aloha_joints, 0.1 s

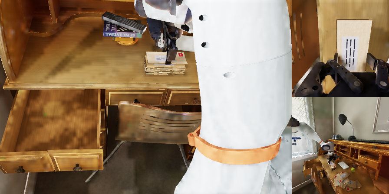R joints 11 37 -27 -109 25 140 71, 604 -160 65, 0 0 -100, 98 -21 0, 69. Camera -70 233 713, 58 -29 -76, -32 -94 11
[0.196, 0.651, -0.473, -1.907, 0.432, 2.439, 1.231, 0.79]

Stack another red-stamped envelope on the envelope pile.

[0.192, 0.664, -0.469, -1.906, 0.442, 2.451, 1.229, 0.46]
